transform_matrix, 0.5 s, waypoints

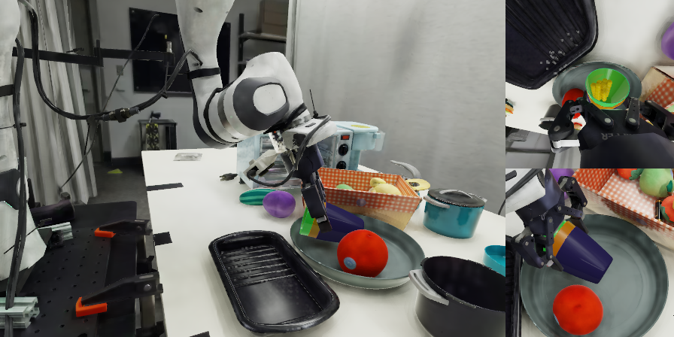R 559 -39 58, 35 -25 -90, 57 82 -1, 77. Camera 214 -467 317, 37 89 -28, 93 -37 4
matrix: -0.743 0.574 0.345 0.559 0.516 0.819 -0.251 -0.039 -0.427 -0.008 -0.904 0.058; gripper: 0.077

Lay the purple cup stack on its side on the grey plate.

matrix: -0.730 0.582 0.358 0.569 0.524 0.813 -0.254 -0.041 -0.439 0.002 -0.898 0.040; gripper: 0.038
